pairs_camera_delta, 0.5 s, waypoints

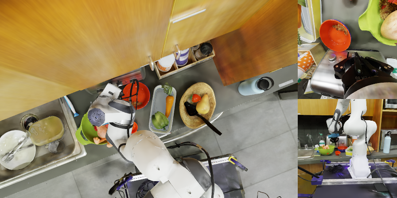R -169 -39 1351, 7 -33 94, -96 23 16, 0. Camera 1446, 0 -4 -100

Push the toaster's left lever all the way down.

position x=-4 y=-4 z=+20 rotation rx=-0.5 ry=-0.2 rz=+0.2 grip=-1
